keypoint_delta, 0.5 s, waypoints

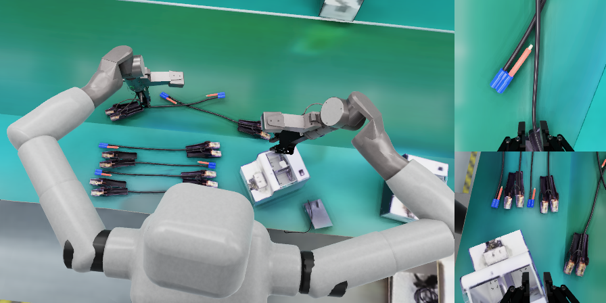R 145 1000 343, -50 86 -1, -2 -1 100, 17. L -259 1181 556, 3 100 1, 12 1 -99, 18. Camera 1217, 1 95 31, 100 -1 0

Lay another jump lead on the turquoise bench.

R500500500500500495500500504 L501526498498499517502499482
